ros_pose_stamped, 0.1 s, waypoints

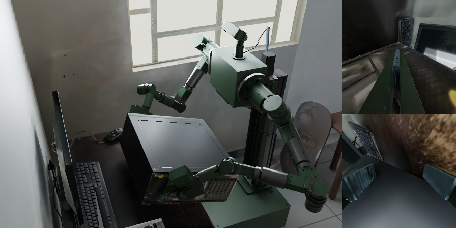R 542 1 70, 52 66 -55, -72 -2 -70, 84. L 561 457 135, 80 -31 -51, 53 -2 85, 0. Camera 871 1411 1201, -28 -78 -56, -94 34 0
right_pose: {position: {x: 0.5422, y: 0.0012, z: 0.0698}, orientation: {x: -0.712, y: 0.516, z: -0.018, w: 0.475}}
right_gripper: {position: 0.0843}
left_pose: {position: {x: 0.5608, y: 0.4569, z: 0.1347}, orientation: {x: 0.670, y: 0.553, z: 0.243, w: 0.432}}
left_gripper: {position: 0.0000}

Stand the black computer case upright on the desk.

right_pose: {position: {x: 0.5405, y: 0.0048, z: 0.0689}, orientation: {x: -0.702, y: 0.499, z: -0.006, w: 0.508}}
right_gripper: {position: 0.0857}
left_pose: {position: {x: 0.5607, y: 0.4535, z: 0.1370}, orientation: {x: 0.672, y: 0.554, z: 0.237, w: 0.430}}
